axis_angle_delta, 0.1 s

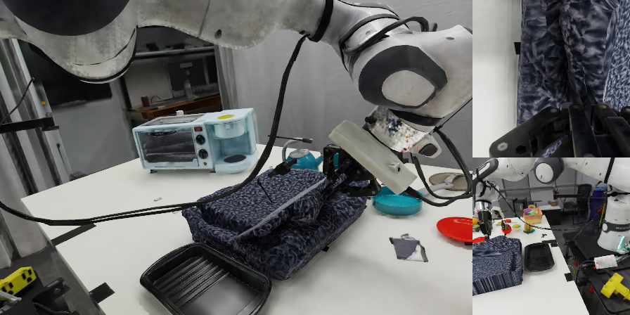R 675 -172 108, -6 65 -76, -6 76 65, 10. Camera 168 -477 394, 63 71 -31, 71 -69 -15

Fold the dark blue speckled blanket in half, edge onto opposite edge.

position: 0.2 -0.1 -0.1; rotation: -0.92 -0.22 -0.33 0.9; gripper: 0.0
